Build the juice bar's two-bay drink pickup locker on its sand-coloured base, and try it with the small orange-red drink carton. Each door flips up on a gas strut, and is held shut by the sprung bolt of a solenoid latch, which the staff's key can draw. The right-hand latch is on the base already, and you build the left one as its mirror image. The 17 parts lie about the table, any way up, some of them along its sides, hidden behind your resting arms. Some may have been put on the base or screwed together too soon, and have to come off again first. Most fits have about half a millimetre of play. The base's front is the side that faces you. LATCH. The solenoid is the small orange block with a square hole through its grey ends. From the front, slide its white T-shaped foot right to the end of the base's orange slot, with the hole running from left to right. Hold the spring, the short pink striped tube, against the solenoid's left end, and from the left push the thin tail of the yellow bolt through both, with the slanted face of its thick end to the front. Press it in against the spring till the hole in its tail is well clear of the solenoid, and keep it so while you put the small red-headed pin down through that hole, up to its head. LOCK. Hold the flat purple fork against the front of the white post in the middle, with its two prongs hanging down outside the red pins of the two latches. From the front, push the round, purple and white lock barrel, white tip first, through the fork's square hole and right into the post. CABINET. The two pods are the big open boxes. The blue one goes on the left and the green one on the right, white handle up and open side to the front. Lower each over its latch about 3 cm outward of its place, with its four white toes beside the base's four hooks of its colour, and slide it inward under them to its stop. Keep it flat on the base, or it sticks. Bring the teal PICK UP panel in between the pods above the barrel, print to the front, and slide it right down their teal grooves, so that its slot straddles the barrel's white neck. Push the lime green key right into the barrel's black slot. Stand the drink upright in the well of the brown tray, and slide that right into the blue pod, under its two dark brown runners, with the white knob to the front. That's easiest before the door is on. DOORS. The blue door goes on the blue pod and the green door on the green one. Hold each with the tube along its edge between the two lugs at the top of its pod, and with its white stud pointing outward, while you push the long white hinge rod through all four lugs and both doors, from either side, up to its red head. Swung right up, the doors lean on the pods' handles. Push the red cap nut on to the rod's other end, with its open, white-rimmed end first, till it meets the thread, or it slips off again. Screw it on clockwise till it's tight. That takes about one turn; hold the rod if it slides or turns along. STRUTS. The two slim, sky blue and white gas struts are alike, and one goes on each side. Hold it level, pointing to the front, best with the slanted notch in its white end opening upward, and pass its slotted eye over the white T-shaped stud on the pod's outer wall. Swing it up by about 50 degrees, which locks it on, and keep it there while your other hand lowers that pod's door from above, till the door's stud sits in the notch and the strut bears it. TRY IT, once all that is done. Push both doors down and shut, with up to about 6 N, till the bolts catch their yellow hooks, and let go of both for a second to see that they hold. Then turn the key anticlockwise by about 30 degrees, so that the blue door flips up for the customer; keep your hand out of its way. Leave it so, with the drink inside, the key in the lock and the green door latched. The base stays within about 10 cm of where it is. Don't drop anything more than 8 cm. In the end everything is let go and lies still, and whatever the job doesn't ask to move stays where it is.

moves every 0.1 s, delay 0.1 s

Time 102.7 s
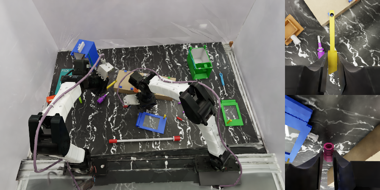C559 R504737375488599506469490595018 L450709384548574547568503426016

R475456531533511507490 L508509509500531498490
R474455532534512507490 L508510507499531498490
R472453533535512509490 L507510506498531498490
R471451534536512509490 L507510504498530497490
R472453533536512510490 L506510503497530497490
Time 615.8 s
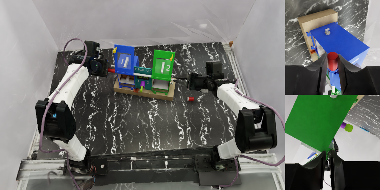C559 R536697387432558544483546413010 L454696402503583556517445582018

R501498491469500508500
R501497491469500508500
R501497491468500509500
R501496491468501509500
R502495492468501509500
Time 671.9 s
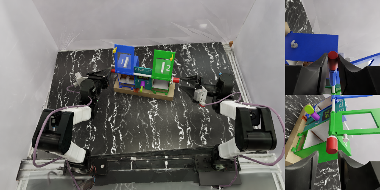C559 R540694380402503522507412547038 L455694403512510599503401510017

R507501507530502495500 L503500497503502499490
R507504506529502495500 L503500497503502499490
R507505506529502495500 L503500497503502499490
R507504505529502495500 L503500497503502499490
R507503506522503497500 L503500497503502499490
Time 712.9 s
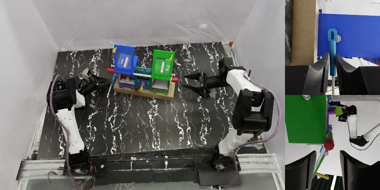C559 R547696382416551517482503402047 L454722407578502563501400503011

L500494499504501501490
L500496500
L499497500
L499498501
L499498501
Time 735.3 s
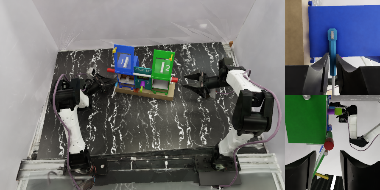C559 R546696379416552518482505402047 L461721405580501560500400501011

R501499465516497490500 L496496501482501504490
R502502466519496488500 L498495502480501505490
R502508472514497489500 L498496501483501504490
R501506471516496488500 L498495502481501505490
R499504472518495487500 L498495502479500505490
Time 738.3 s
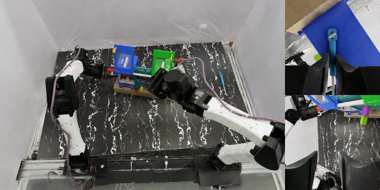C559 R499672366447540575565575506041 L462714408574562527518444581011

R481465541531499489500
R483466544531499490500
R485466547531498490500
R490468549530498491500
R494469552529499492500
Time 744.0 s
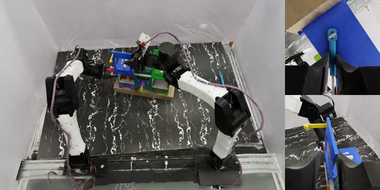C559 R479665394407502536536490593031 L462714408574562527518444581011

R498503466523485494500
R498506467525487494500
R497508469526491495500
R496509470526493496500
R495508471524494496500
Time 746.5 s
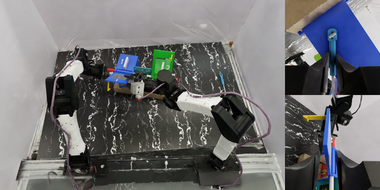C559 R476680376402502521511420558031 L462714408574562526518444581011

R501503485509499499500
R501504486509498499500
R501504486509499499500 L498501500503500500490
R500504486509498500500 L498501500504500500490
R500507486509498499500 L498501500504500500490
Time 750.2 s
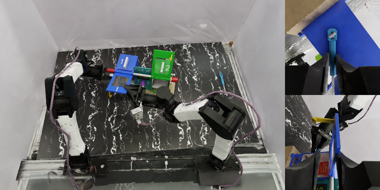C559 R475691369402500520503401514031 L462714408575560529518440578012

L500500501500500500521
L505497500
L509496500501502497500
L509495500501503497500
L509496500501502497500
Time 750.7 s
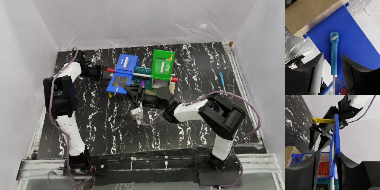C559 R475691369402500520503401515031 L458715408572562530517442579033

L508496500502502497500
L505496501502502497500
L503496501
L501498501
hold
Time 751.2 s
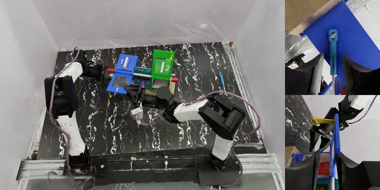C559 R475692369402500520503401515031 L461714408574560529517440578033

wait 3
R500498501 L499502500
hold
R500498501
hold
R500498501
R500498501
hold
R500498501
hold
R501495502497501501500 L490498499
R502492503494501502500 L480495499
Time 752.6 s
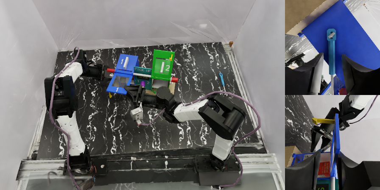C559 R475692368402501520503401516031 L461714408575559530517439578033

R508490501493501502500 L472492498
R514489498493500502500 L467488499
R521491493495500502500 L477492498
R528496491496500501500 L490498495
R523506484496500499500 L500504493497503500500
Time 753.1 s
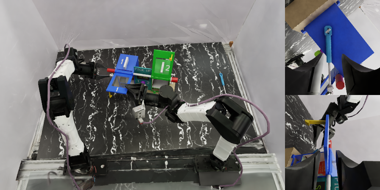C559 R478686367402498520506402521031 L451710409573559533515438577033

R514510480496500498500 L503505494497503499500
R505510478497499498500 L503505496498502499500
R502511484 L503505497
R500511486 L503504498
R500511489 L502504498
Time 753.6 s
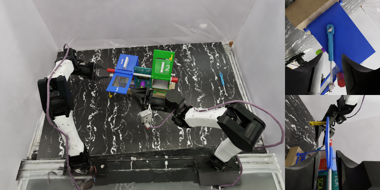C559 R483685360402498518506403523031 L451710408574560531516439578033

R500511489498502499500 L502502499
R500509489
R501509491
R501507492
R501506492
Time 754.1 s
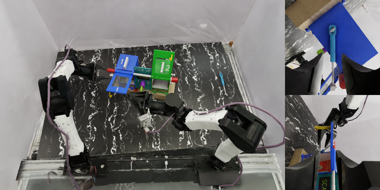C559 R482687356402500518505403525031 L451711407575560530517440578033

R501505494
R502505496
R503505499
R503506500
R502506499
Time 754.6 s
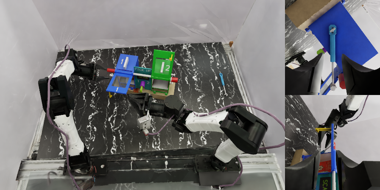C559 R482686354402499519505403525031 L451711407575560530517440578033

R502506499
R501505499
hold
hold
hold
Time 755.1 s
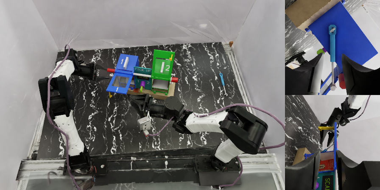C559 R482688354402501520505403525031 L451711408575560530517440578033

hold
hold
R500502500
R500503500
R500503500
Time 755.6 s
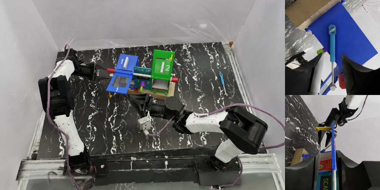C559 R483687354402499520506403524031 L451711408575560530517440578033

R500503500
R500503500
R513505504495505500500
R526508509489511501500
R539509512485516502500
R545501514483519504500
R549499517482521505500
R550505520480521504500
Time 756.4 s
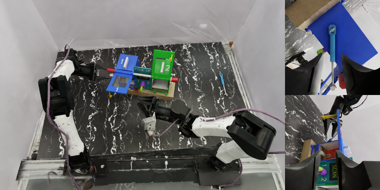C559 R492690354405501531510407535031 L451711408575560530517440578033

R550512520478521503500
R550517519477521502500
R550518517477521501500
R550519515477521501500
R551520515477521501500
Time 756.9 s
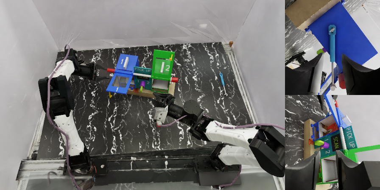C559 R509691360415505552525417550031 L451711408575559530517440578033

R551523515476521501500
R552526515475521501500
R551527514475520501500
R550525514475520501500
R549522514476519502500
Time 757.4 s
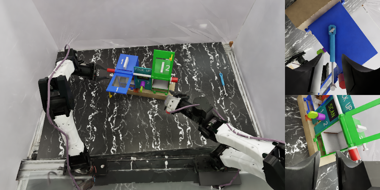C559 R527696367430517569542432560031 L451711408575559530517440578033

R547518515477519503500
R545510516479518504500
R530502511486512504500
R528502511486511504500
R529506512485511504500
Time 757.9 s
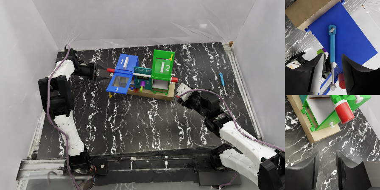C559 R545704373449535578559448562031 L451711408575559530517440578033

R524504511487509503500
R528503513487510504500
R528504514486510504500
R524501513489509504500
R528502516488511504500
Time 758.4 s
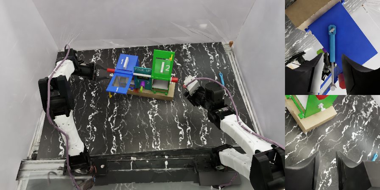C559 R556708378460547579569459560031 L451711408575559530517440578033

R528504515487511504500
R524501514489509504500
R530502517488511504500
R529504516488511505500
R525502516489509504500
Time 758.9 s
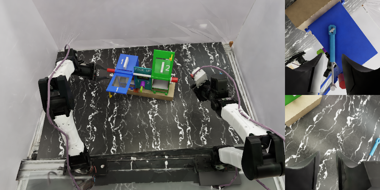C559 R568713385472559576580471553031 L451711408575559530517440578033

R528505518488511504500
R529505518487511504500
R527503517489510504500
R531505518488512504500
R532507517487513504500
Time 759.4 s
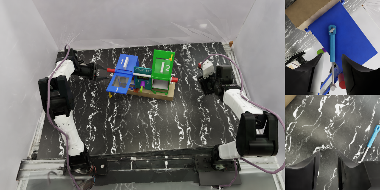C559 R579717392481569570587480544031 L451711408575559530517440578033

R528505516489511504500
R533506517488513504500
R535508516486514503500
R531505516488513503500
R534507516487514503500
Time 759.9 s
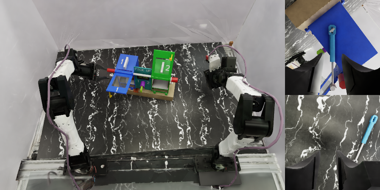C559 R590722402488578562594488532031 L451711408575559530517440578033

R535509513485514503500
R532506512487513503500
R534508512486514503500
R532508507485513503500
R531507508486513503500
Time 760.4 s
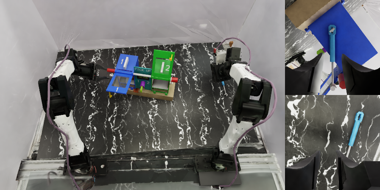C559 R600727409495586551598494519031 L451711408575559530517440578033

R524504503489510502500
R519503497489509502500
R516501496490508502500
R517499501492507502500
R518501499492507502500
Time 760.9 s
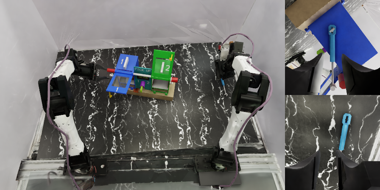C559 R606730413498590544599497511031 L451711408575559530517440578033

R517501496492506502500
R515500496493506502500
R513498497494505502500
R513498497494505502500
R513498497494505502500
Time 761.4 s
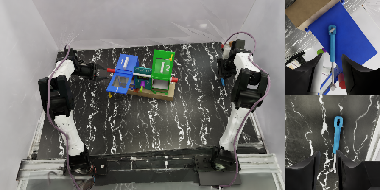C559 R610731415499592539600499506031 L451711408575559530517440578033

R511497495495504501500
R509497493496503501500
R506496492496502501500
R506495494497502501500
R506495494497502501500
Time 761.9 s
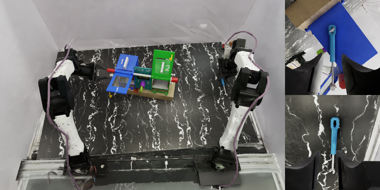C559 R611732416499593536600499504031 L451711408575559530517440578033

R506495495498502501500
R506496495
R504498496
R501499497
hold
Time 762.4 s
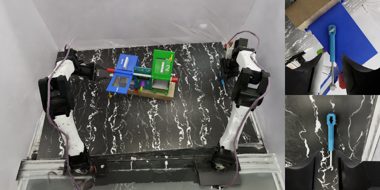C559 R613731415500594535600500502031 L451711408575559530517440578033

R498499501
R499499502
R499499502
hold
hold
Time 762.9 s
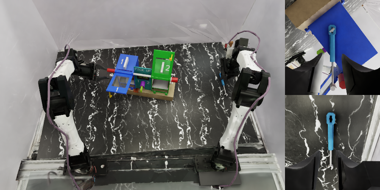C559 R613731414500594534600500501031 L451711408575559530517440578033

hold
R500509502
R501516503
R501522504
R501523504
R501523502
R500520501500501500500
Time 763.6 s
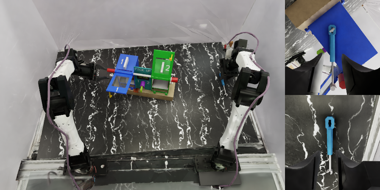C559 R613735416500594535600500501031 L451711408575559530517440578033

R500519500
R500518500
R500516499
R499517499
R499517499
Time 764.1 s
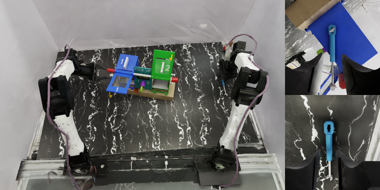C559 R614738417500594535600500501031 L451711408575559530517440578033

R499516499
R499514498
R499511497
R498509497
R498509497
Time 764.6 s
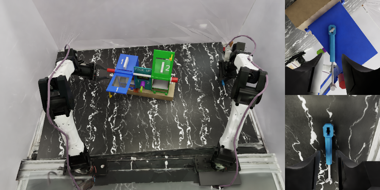C559 R614740417500594535600500501031 L451711408575559530517440578033

R498509497
R499508497
R500505499500500500470
R500502500500500499470
R499501500500500500480
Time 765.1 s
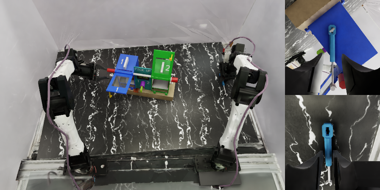C559 R614742417501594535600499500016 L451711408575559530517440578033

R498502498500499500490
R499501498500500500490
R499501498500500500490
R499502498
R500502498
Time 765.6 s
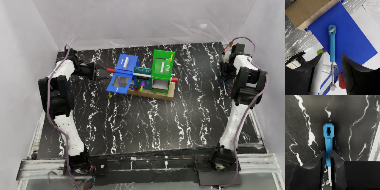C559 R614742417501593536600499500011 L451711408575559530517440578033

R500502498
R500502498
R499502498
R499501498
R499502498
R499502498
R500502498
R500501498
R500501498
R499502498
R499502498
R500502498
R500501498
R500488498
R499474498
R493463495499500504490
R487451493500500508490
R476452493503501514490
R465454492506501520490
R457458490508502525490
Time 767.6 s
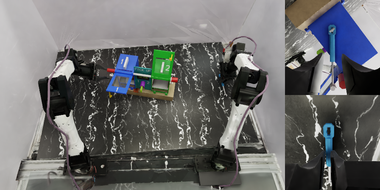C559 R609737413492594532600508499011 L451711408575559530517440578033

R452464486507502527490
R451469486507502529490
R452470490508502529490
R452469493510502529490
R452466496511503529490
